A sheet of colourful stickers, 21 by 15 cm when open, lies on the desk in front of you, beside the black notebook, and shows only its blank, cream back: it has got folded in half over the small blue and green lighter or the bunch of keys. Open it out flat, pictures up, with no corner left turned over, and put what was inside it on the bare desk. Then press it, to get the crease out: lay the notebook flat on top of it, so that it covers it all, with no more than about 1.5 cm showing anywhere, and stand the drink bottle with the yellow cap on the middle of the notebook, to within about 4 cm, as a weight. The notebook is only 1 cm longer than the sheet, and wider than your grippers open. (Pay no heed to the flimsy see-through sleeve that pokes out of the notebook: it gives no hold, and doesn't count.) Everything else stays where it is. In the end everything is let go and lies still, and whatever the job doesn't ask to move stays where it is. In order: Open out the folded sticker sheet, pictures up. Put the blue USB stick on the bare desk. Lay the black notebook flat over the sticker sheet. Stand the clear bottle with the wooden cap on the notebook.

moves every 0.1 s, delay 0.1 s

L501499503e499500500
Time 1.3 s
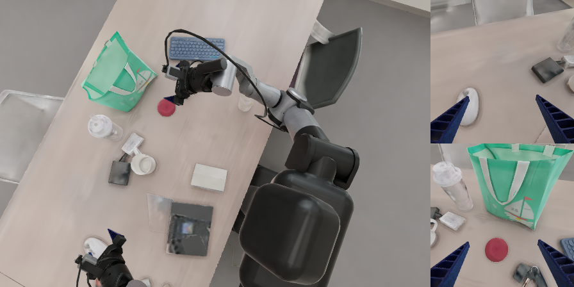C582 R457739339419558511515502599104e569718309 L396742192437559551563500578104e495725139

L503497513499503501500e497499501
L506495527498507502500e494497501
L509492540498511503500e491495501
L515491550498513504500e489494502
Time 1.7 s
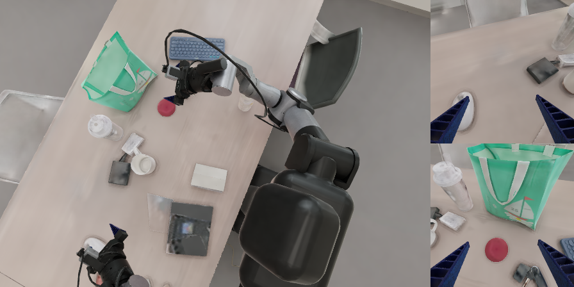C582 R457739339419558511515502599104e569718309 L398741200440559553567502574104e493724139

L522492557497515504500e488493502
L530495563496518504500e486491503
L538498565496520504500e485490503
L547504563495521503500e485489503
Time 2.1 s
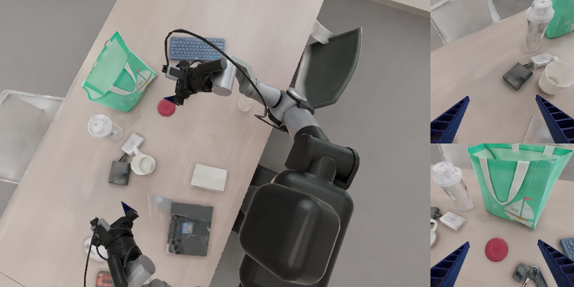C582 R457739339419558511515502599104e569718309 L411739227452559565584509553104e487720141

L554511558494521503500e485488502
L561517552493521502500e485487502
L566523543492521500500e485487502
L569528532492521499500e486486502
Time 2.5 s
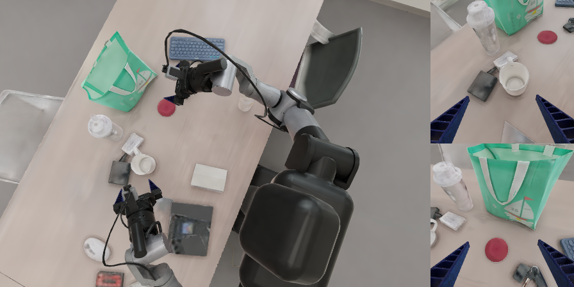C582 R457739339419558511515502599104e569718309 L435745247471564571596515525104e482715142

L569534520491520499500e487486500
L568538509490519498500e488486500
L566539499490517496500e489486500
L560538489490515496500e490486499
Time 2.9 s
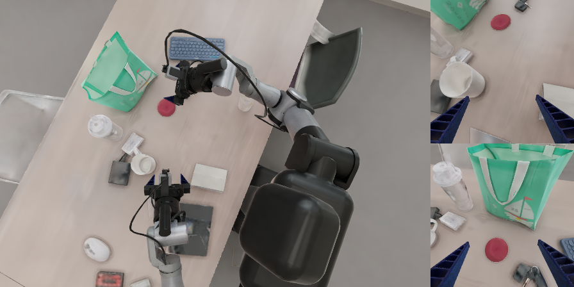C582 R457739339419558511515502599104e569718309 L460758252489573568599514500104e477710142

L554537481490513496500e491487498
L548534476490511496500e492488498
L542530474490510496500e493489498
L535525475492508496500e495490499
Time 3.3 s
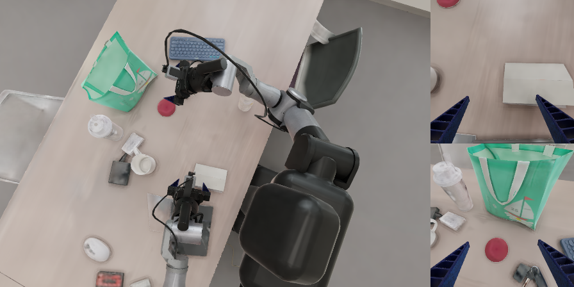C582 R457739339419558511515502599104e569718309 L481773244505582557598507482104e474705141

L527519478494506496500e496492498
L519514482495504497500e497494498
L511508489497502499500e498497499
L505503495e499499500
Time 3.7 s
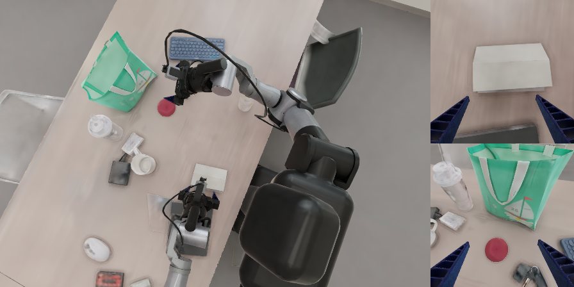C582 R457739339419558511515502599104e569718309 L490780236513586549597501474104e472702141

hold
hold
hold
hold
L504508496500500500473
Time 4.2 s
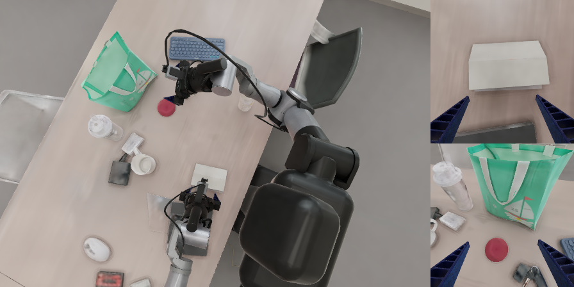C582 R457739339419558511515502599104e569718309 L491781235513586549597500474104e473702140

L508517492500500500473
L509526493504499498479
L506530497510498497492
L504526502508498497500
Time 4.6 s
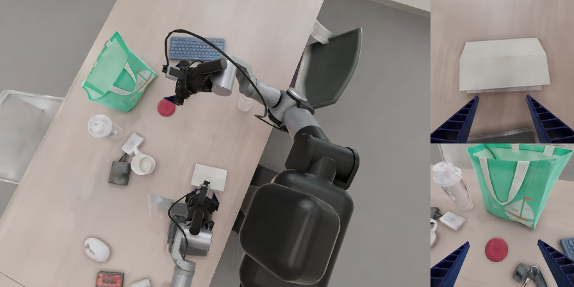C582 R457739339419558511515502599104e569718309 L493787234514583554597501474073e475705138

L503519506505498497500
L504506517504499499500
L505502517
L504489517
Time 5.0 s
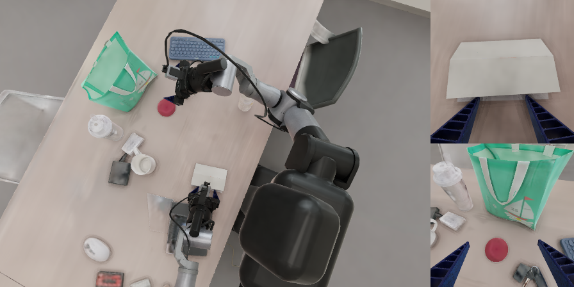C582 R457739339419558511515502599104e569718309 L495793238515579560597500476071e479709137

L501480514
L502473517
L505470521
L506470525
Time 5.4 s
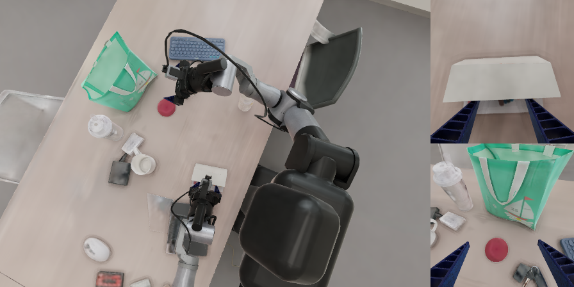C582 R457739339419558511515502599104e569718309 L497784245514579560597500476071e477710143

L506472528
L507480534
L508488539
L505495527496493498500
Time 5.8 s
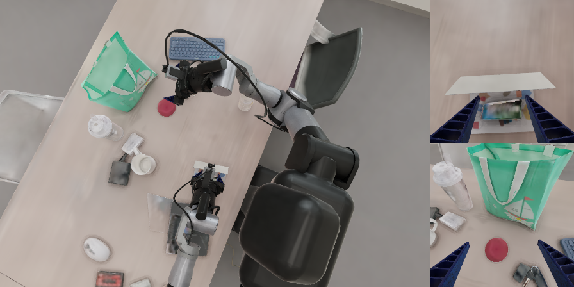C582 R457739339419558511515502599104e569718309 L501776258515578560597500476071e475711154

L501499514492486495500
L499501504489479493500
L497501498487474492500
L498501494486473491500
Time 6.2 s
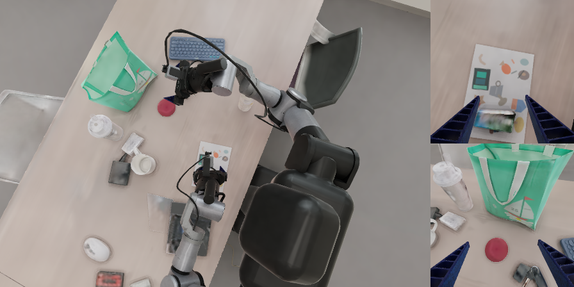C582 R457739339419558511515502599104e569718309 L501776260506587550599489506071e478714165

L497502493486473491500
L497502492486474491500
L497502492485473491500
L497502492485473491500
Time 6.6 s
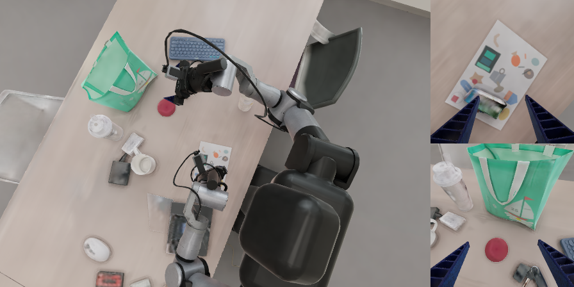C582 R457739339419558511515502599104e569718309 L500777256502595531586483548071e481716174

L498502492486473491500
L497502492486473491500e497489520
L498502492485473491500e493485520
L495502492485473492500
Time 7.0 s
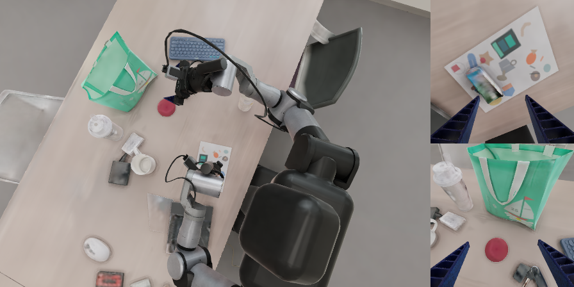C582 R457739339419558511515502599104e569718309 L499778252506599511557487581071e483714183

L498503491485473491500
L498502493488477492500
L499501494491482493500e492486508
L499500497495490496500e490486504
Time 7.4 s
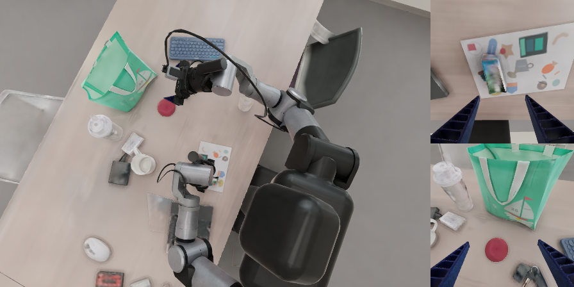C582 R457739339419558511515502599104e569718309 L499779250515599498529497596071e483712188

L494501498498498501500
hold
hold
hold
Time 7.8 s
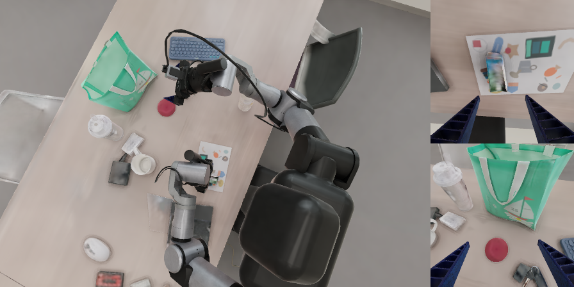C582 R457739339419558511515502599104e569718309 L498779249516599496524500597071e481710188

hold
L500513497500498500491
L499525493500495500491
L499531491499496499492
L498529494499497499500e499500497
L500522497e497496501
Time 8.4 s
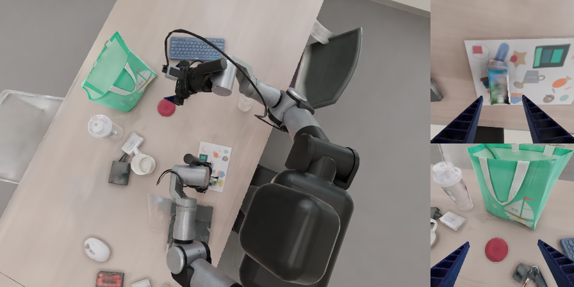C582 R457739339419558511515502599104e569718309 L499789248518598497519499598060e482712187

L496516497
L498509498499500501460
L500503499500500500460
L501501500500500500460
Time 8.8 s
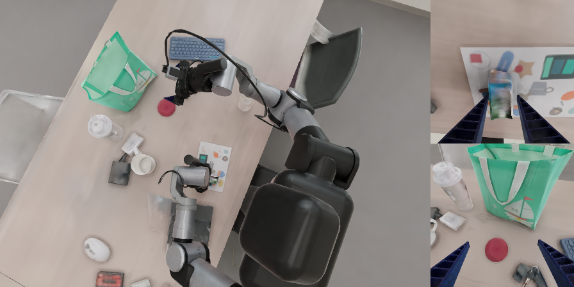C582 R457739339419558511515502599104e569718309 L497793247517599497519500598033e482711187

L501500500500500500469
L501500499500500500469
L501500499500500500469
hold
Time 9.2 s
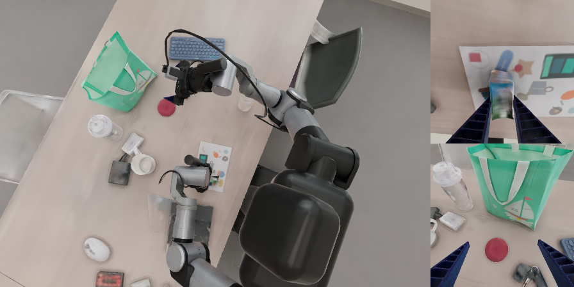C582 R457739339419558511515502599104e569718309 L498793247517599497519500598033e482711187

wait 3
L499490500
L499480500
L489477501501492500490
L480481500501485500490
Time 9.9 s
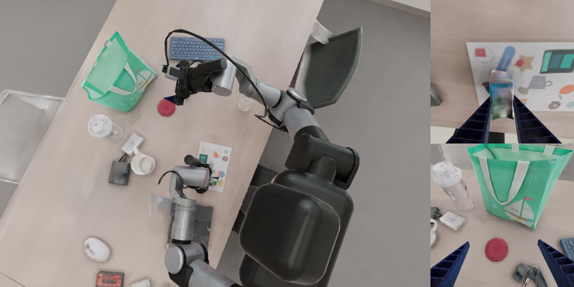C582 R457739339419558511515502599104e569718309 L496788246517599497514501599033e479709185

L468490497500477500490e486490484
L462496497501472500490e488492483
L455500495500471501490
L458500495500471500490
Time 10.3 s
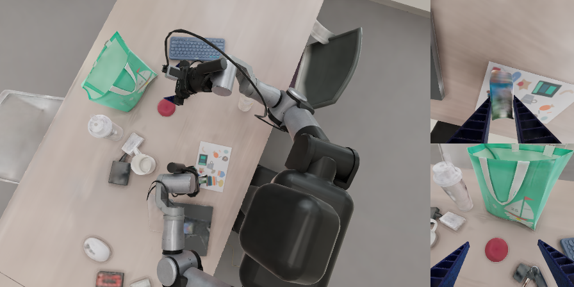C582 R457739339419558511515502599104e569718309 L484785245516599502482501598033e475707179

L459500496501470499490
L458500495501470500490
L459500495500470500490
L459500496500470500490
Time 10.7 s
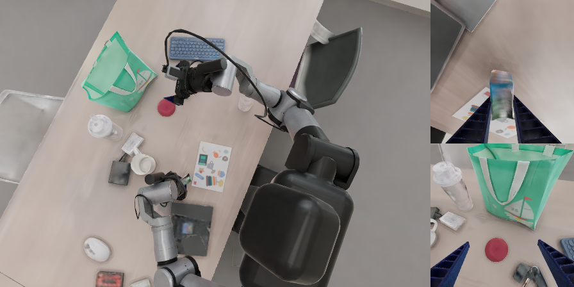C582 R457739339419558511515502599104e569718309 L467785243514599509442501582033e473706174

L466505496501475500490
L473510496501481500490
L486516498500490500490
L495520500
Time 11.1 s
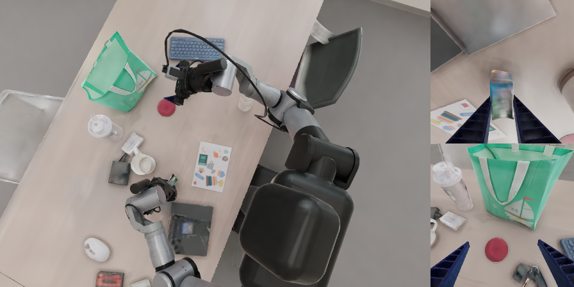C582 R457739339419558511515502599104e569718309 L454788242510599514419500559033e473707172

L500516501
L500511499
L500504501500500500528
L501502501500500499528
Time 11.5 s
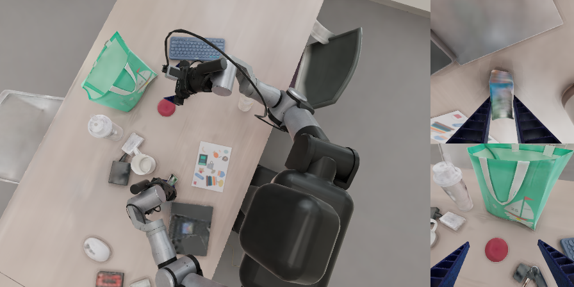C582 R457739339419558511515502599104e569718309 L453794242510599514418500558034e474708174

L500500501500500500523
L500499502501500500505
L500499502
hold
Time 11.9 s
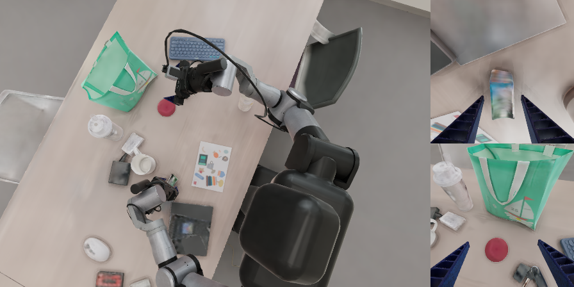C582 R457739339419558511515502599104e569718309 L453794242510599514419500558059e474708174

hold
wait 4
R504506482495506496491 L500488500
R508511465490512492491 L500475500
R508514445487514490481 L503473488500498500500
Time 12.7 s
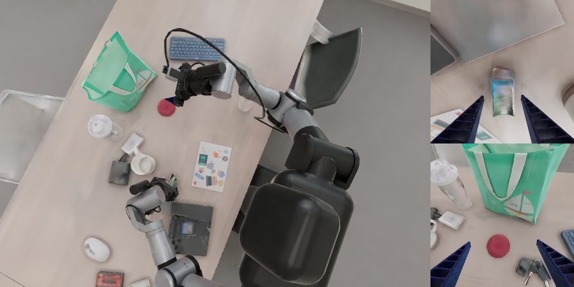C582 R459742333425564514525508596096e566720306 L453790241510598514418501557059e474708170

R509515440485517489485 L507477476500496500500
R509515434484518488478 L513490454500493500511
R510515436484518488485 L518497443502491500511
R510515435484518488479 L519503435501490500514
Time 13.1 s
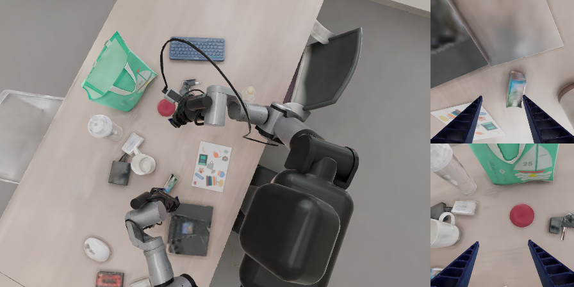C582 R463749311440578516551521584071e558724298 L456784228509598515413500549066e473707155

R511517437484518487485e472501478 L519501438501490500509
R510516437484518487479e477491499 L519501438501490500512
R512518438484518487485 L519502437501489500508
R513518441485518487479 L520502437501489499511
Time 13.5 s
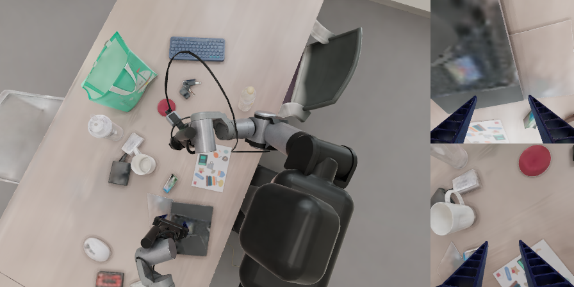C582 R467756284459591509577529558044e546724291 L461785201506598518406499535082e481703127

R513519442485518486485e479487502 L520502437501489499508
R512519442485518486479 L519502436500489499512
R512519441485519487485 L519502436500489499508
R511515448487515489487e491503481 L516502446500491499509
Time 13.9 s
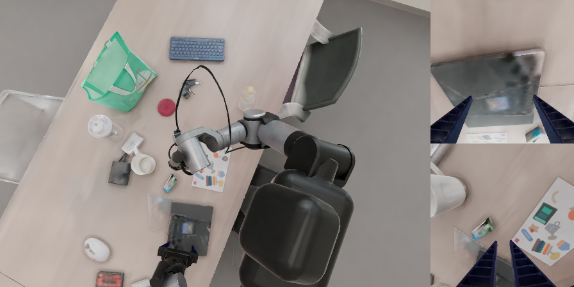C582 R473765256480598493595521522014e539721289 L468786171503598520401500516098e494689105

R509512459489512491494e494501489 L514502456500493499505
R504506480495506495500 L508500478500496500500
R502502493 L504500493
L501499502
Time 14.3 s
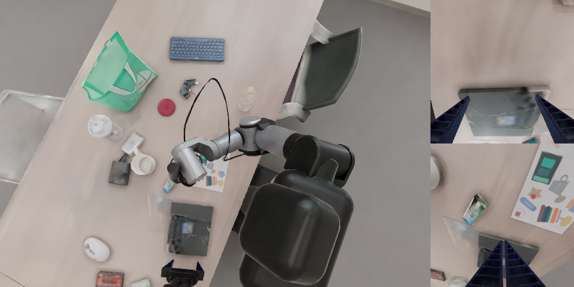C582 R475768246487598485598515510005e537722285 L471786159502598520400500510103e499678099

hold
hold
R499501496e499499501
R497503486498499501500e496496503
R495506474496498501500e492492507
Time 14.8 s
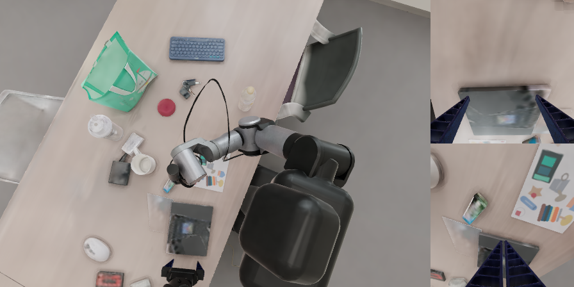C582 R474768244487598484598515510005e536721285 L472786160502598520400500510103e500678099

R497510467495499500500e488487509
R501515464494500498500e486483511
R507521468494502495500e485481512
R509524476495505493500e485479512
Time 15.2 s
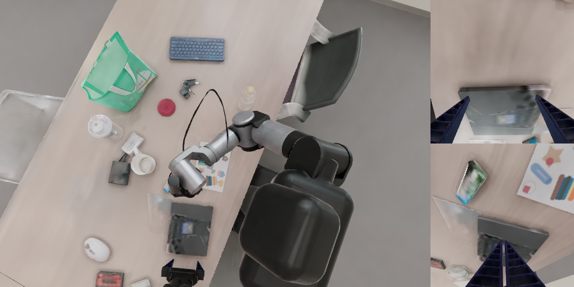C582 R474772229488596475599515509005e532716289 L472786160502598520400500510103e500678099

R509526486496508492500e487479512
R508525496497511492500e489480511
R505523504499511493500e491483510
R502518507500509495500e493486508
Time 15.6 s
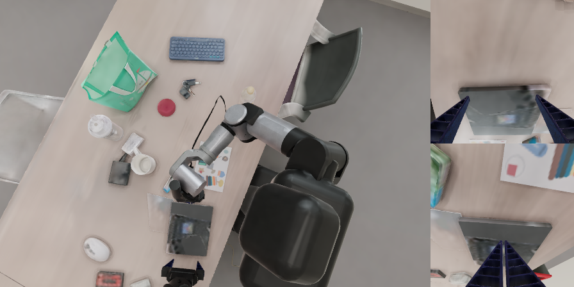C582 R477782222495595469600504495005e527708293 L472786160502598520400500510103e500678099

R500511507500506497500e496491505
R500504505e499496503
R499501502
hold
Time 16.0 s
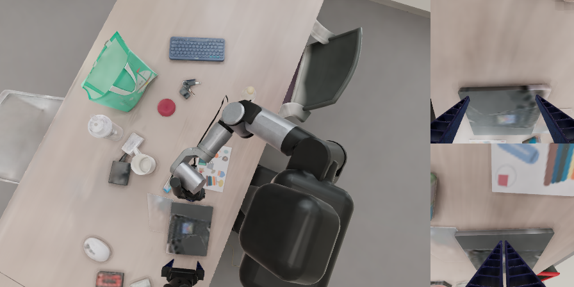C582 R478786224497595469599500488005e525705295 L472786160502598520400500510103e500678099

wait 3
R499510498 L501511503
R499521496500501501500 L502521505500499500500
R502522496 L503521504
R503517498 L501515501
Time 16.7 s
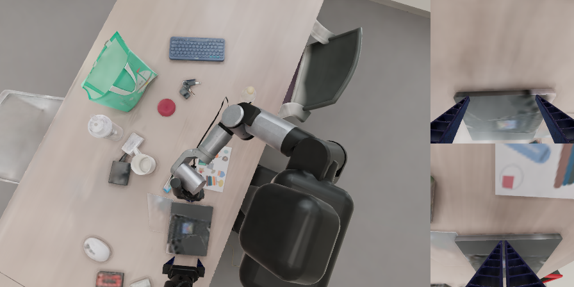C582 R477791223495595469599501487005e525706293 L472791161502598520400500509103e500683099

R501509499 L501509506
R501506499 L502506512
R501503498 L502503516
R502502497 L502501517
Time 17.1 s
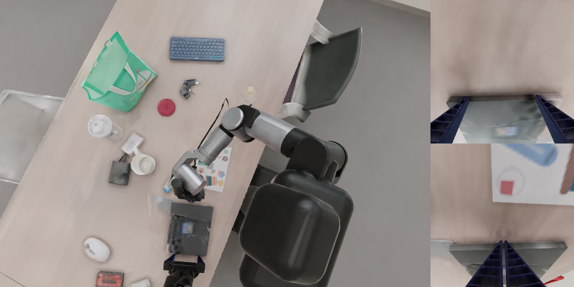C582 R477794223495595469599501487005e526708291 L472794164501598519400500509103e500689101

R503500492 L502499517
R503498487 L501498515
R503494483 L501496518
R504491479 L501493521503500500500
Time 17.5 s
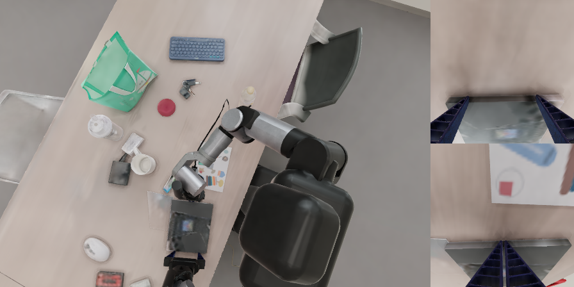C582 R477795223495596472599501486005e525708291 L472795166502599516400500509103e499691102

R504486480497499500500 L502488520504500500500
R504480481496498500500 L501482519505501500500
R502477480495498500500 L499479518506501501500
R502476480495499500500 L500480517506500501500
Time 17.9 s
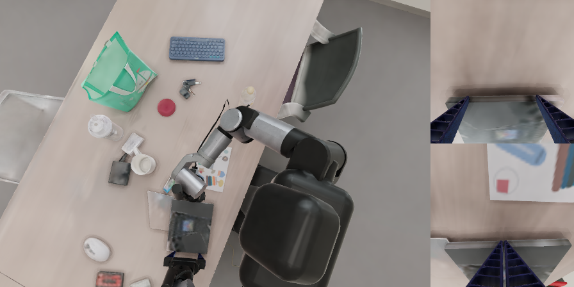C582 R478792223496596474599500486005e524707291 L473791166502599515400501509103e499690102

R502482481495499501500 L501486518506500500500
R502488482495498501500 L500492519505500500500
R502491482495498501500 L500494518505500501500
R502492481495499500500 L500495518505501501500
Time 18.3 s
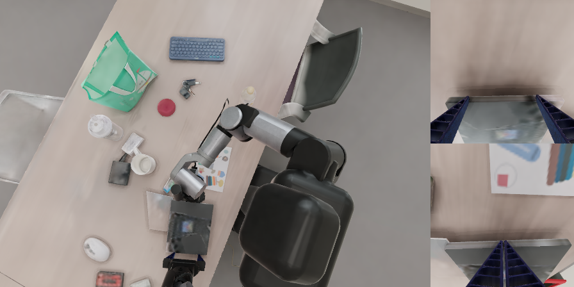C582 R477789223496596474599500486005e524706292 L473788166502599515400501508103e498688102

R502492481495499500500 L500495518506501500500
R502492481495499500500 L500495518506500500500
R501492481495499501500 L500495518505500500500
R501492481495498501500 L500495518505500501500
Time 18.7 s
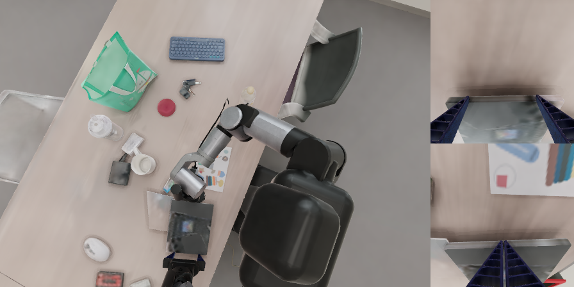C582 R478789223496596474599500485005e524706292 L473788166502599515400501509103e498688102

R506492490495499501500 L504495528505500501500
R510492500495500500500 L508495538505501500500
R517493516495500500500 L513494555506502500500
R521493525495500501500 L516494565506503500500
